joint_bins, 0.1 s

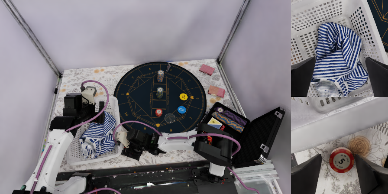R joints 66 105 55 0 -6 -6, 159 90 23, 17 64 -75, 97 -26 -1, 59. L joints -9 67 58 -37 7 4, 306 245 185, 67 -22 -71, -28 -96 3, 88. Camera -101 15 930, 54 -3 -84, -9 -100 -2

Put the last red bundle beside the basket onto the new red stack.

128 128 128 128 128 128 174 128 128 128 128 128 128 255
